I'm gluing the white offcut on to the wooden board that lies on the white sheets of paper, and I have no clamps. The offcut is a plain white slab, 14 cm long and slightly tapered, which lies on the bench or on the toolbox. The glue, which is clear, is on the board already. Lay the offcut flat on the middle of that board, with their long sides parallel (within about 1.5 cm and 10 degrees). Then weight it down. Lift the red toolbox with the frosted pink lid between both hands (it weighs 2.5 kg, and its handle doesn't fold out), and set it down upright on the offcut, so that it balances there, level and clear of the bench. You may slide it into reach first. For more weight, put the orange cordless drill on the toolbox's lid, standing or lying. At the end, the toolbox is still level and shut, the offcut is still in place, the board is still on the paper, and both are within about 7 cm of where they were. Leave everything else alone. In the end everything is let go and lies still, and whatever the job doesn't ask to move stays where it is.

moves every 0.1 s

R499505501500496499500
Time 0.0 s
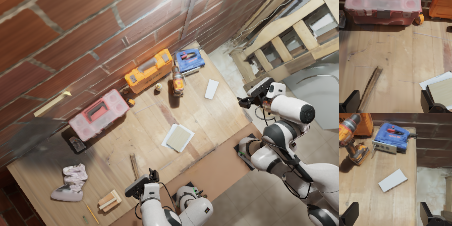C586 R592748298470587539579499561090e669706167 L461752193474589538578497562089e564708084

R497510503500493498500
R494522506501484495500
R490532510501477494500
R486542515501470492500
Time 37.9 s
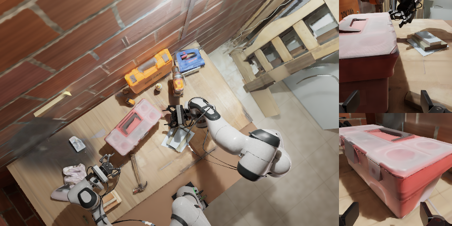C586 R481821269408539490488498599089e585697224 L413818205570541558563503422089e454749096

R480518518498498497500 L449523537495516500500
R487515514498498497500 L457528529495513500500
R492513511498499497500e483515496 L463533517494510499500
R496511508497499497500e488511496 L475538501493506499500
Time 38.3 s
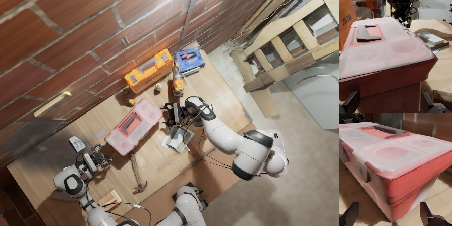C586 R477823272408539490488497599089e581701224 L403814219577540549552506414089e445755120

R498509505497499497500 L483540488492502499500
R497508503498498497500 L490540481492501499500
R497508501498498497500 L494538478492500500500
R497507501498498497500 L496536479491501500500
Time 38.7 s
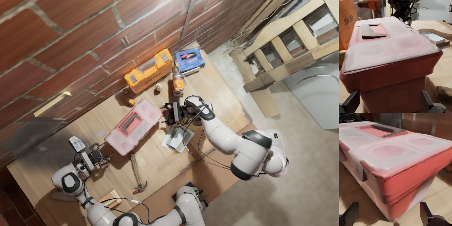C586 R477823273409540489487499599089e580702223 L400817219578539549551506414089e444760126

R498506501 L498534482491501501500
R499505500 L499529486492501500500
R500502500 L500522492494501500500
L500513497495500500500
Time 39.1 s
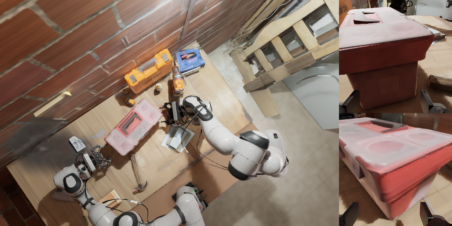C586 R476825273410541488486500599089e578703223 L400824214578541547550502414089e444762126

R501498500 L499505501497500501500
R501497500
R501497500 L499497500
R501497499 L499497499
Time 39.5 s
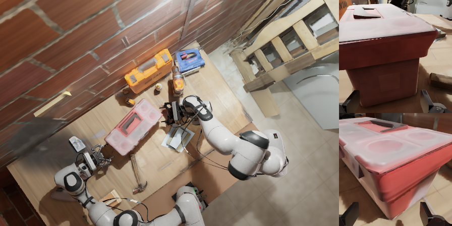C586 R476825273410541488486500599089e578703223 L400825215578542546550500414089e444763128

R501498499 L499497498
R501498499 L499497498
R501498499 L500498499
R501498499
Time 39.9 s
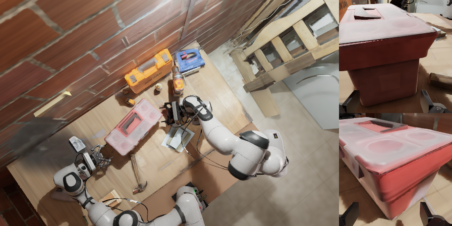C586 R476825273410541488486500599089e578703223 L399824215578543546550500414089e444762128

R501498499
R501498499 L502501499
R501498499 L502501499
R501498499 L502501499
R501498499 L502501499
R501498499 L502501500
R501498499 L502501500
R501498499
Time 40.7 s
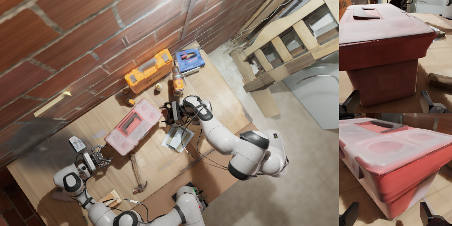C586 R476825273410541488486500599089e578703223 L399824214578543545550500414089e444762127

R501499499
R502499499
R502500499
R502501499
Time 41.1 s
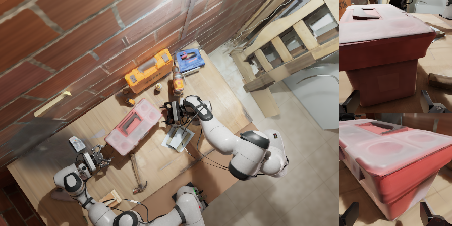C586 R476825273410541488486500599089e578703223 L400825214578543545550500414089e444762127

hold
hold
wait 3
R495500495500499501500
R491500490500498502500
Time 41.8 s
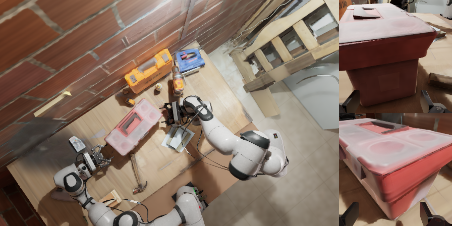C586 R476825272410541487486501599089e579703222 L399825215578543546550500414089e444762127

R486500486
R482501484
R481500487
R481500491
